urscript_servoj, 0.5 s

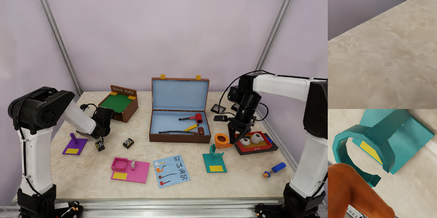R joints 16 107 85 -89 -23 -24, 232 -258 129, -43 28 -86, 48 -74 -48, 13. L joints -17 119 48 29 -57 -38, 429 408 34, 64 67 -37, 72 -69 0, 44. Camera -172 28 638, 76 -1 -65, -1 -100 1
servoj([0.2795, 1.8692, 1.4771, -1.5515, -0.3937, -0.4156]) # right
rq_move(218) # right
servoj([-0.3029, 2.0782, 0.8302, 0.5008, -0.9870, -0.6568]) # left
rq_move(134) # left

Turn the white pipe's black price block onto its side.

servoj([0.2863, 1.8750, 1.3764, -1.4432, -0.3932, -0.4123]) # right
rq_move(255) # right
rq_move(255) # left
